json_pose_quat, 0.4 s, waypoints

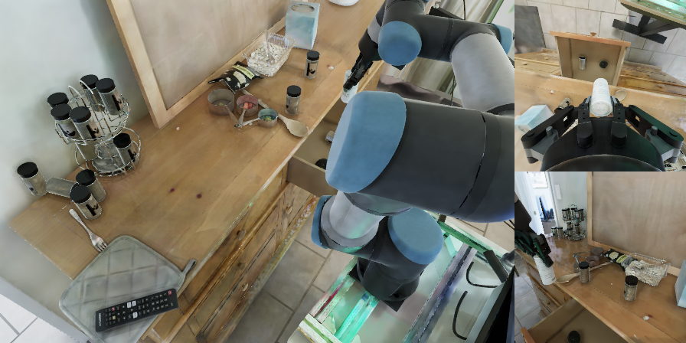R 346 -264 475, 31 -3 -95, -28 95 -12, 38. Camera 3 480 1054, 42 -46 -78, -73 -68 0
{"arm": {"position": [0.346, -0.264, 0.475], "rotation": [0.153, -0.152, 0.976, -0.037], "gripper": 0.038}}

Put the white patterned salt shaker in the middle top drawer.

{"arm": {"position": [0.358, -0.293, 0.435], "rotation": [0.149, -0.142, 0.978, -0.030], "gripper": 0.000}}
